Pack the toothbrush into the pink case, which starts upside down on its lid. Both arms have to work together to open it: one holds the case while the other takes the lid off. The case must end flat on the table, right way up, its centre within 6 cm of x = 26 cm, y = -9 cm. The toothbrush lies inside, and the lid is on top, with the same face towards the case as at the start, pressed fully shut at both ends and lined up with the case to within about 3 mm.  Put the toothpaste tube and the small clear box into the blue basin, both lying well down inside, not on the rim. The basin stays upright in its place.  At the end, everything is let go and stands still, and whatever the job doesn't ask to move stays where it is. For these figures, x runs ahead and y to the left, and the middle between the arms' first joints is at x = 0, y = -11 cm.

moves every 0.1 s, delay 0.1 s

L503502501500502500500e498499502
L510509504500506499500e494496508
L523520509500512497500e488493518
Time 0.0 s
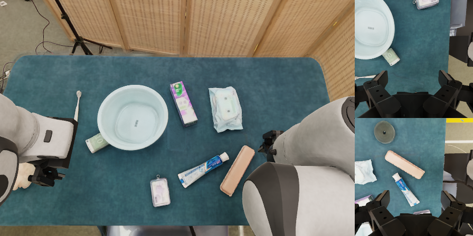C569 R555643270500600499497499400085e553557153 L433641276500600501495501400085e427557158

L538533513500520496500e481488531
L553549514499527494500e477484545
L565562512498533493500e478482558
L572572506497537493500e484482570
L576579498497540494500e494483577
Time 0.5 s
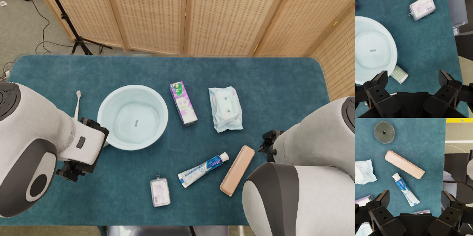C569 R555643270500600499497499400085e553557153 L445650279503600501473502404085e422554165

L576584489497541495500e506487581
L572586480498542497500e519491580
L565585473499542499500e531496576
L555582468501541500500e542500568
L543576466502539502500e550504558
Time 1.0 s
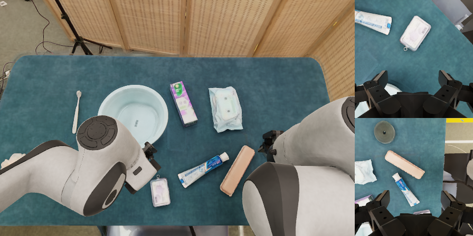C569 R555643270500600499497499400085e553557153 L475681273507600496425503433085e424549192

L532569467503536503500e554507546
L522560470504533504500e553510536
L514550476504528504500e549510527
L509539481504523503500e541510519
L505527487503517502500e530508511
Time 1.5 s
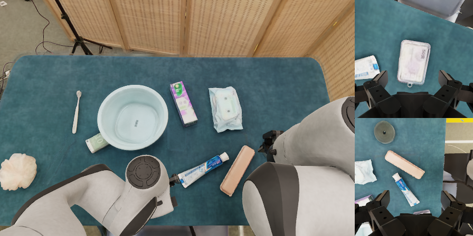C569 R555643270500600499497499400085e553557153 L486703261501600498405501470085e440551207

L502516494502511501500e519505506
L499509499502506500500
L498504501501503500500
L497503502
L498503501
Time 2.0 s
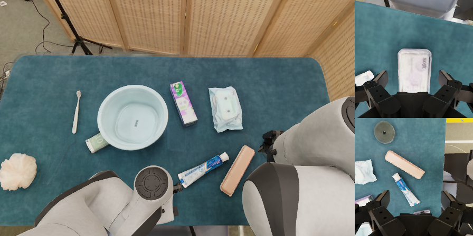C569 R555643270500600499497499400085e553557153 L488707259499600499402499480085e446553209

L499503500
L499503500
L499503499
L499502499
hold
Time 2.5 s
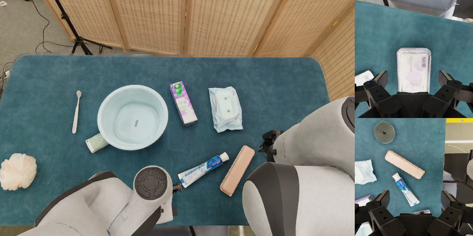C569 R555643270500600499497499400085e553557153 L487708259499600500402499481085e446553209

hold
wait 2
L500504501
L500507502
L499510502
L500512501
